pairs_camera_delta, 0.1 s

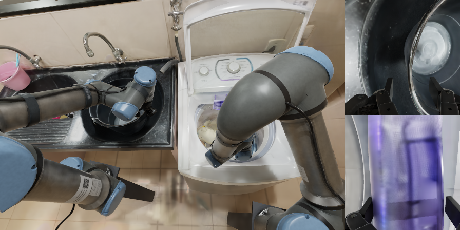R 341 -63 987, 6 -81 59, -13 -59 -80, 88. L -147 -20 888, -18 37 91, -78 -62 9, 50. Camera 821, -14 -47 -87

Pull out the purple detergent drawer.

R: position x=-1 y=+3 z=-4 rotation rx=-0.8 ry=+0.0 rz=+0.1 grip=-1 | L: position x=+0 y=+0 z=+0 grip=-1
